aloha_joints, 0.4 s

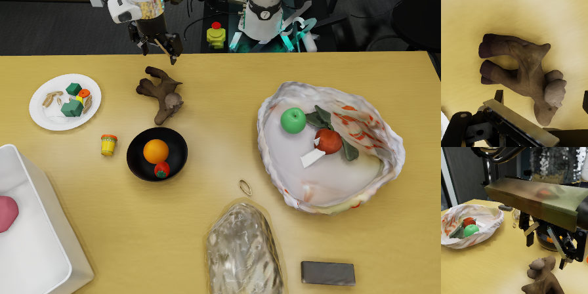R joints -44 -7 1 -138 -1 132 -21, 354 -323 161, 0 1 -100, 37 93 1, 84. Camera 985 -129 818, -47 -1 -88, -3 100 0
[-0.759, -0.119, 0.018, -2.404, -0.010, 2.312, -0.370, 1.00]

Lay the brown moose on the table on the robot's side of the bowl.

done
